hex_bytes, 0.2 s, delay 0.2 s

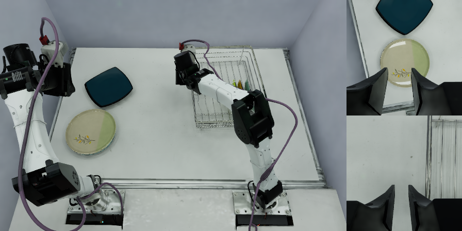R 37 851 670, -13 63 77, 99 9 9, 20. L -355 654 476, 14 72 68, 98 0 -19, 36. Camera 962, 0 87 49, 100 0 0

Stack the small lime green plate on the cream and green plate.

80785C7FB7FC7F4812C4E800800800800800800971
